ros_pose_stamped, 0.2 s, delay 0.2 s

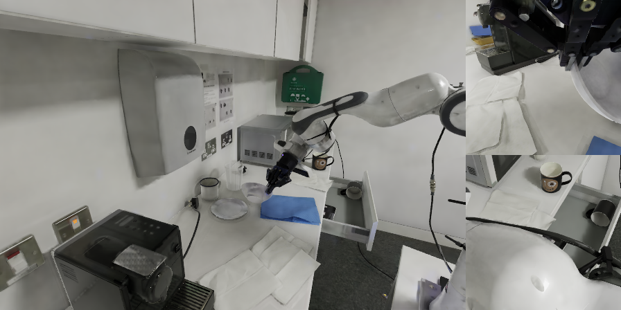R 623 109 145, 17 71 -68, 94 -33 -11, 6. Camera 226 789 591, 60 -71 -36, -76 -64 -1
pose: {position: {x: 0.6230, y: 0.1088, z: 0.1451}, orientation: {x: -0.760, y: -0.513, z: -0.295, w: 0.271}}
gripper: {position: 0.0058}

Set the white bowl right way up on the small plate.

pose: {position: {x: 0.6900, y: 0.1147, z: 0.1136}, orientation: {x: -0.657, y: -0.702, z: -0.264, w: 0.071}}
gripper: {position: 0.0005}
